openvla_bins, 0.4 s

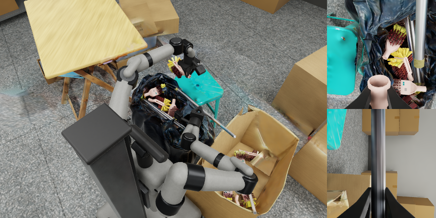R 187 -1 1222, 34 -67 66, 7 -69 -72, 14. L 131 -181 1274, 1 68 73, -82 43 -38, 13. Camera 1695, 0 -60 -80

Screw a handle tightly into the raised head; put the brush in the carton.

161 126 106 165 166 108 0 128 128 128 128 128 128 0
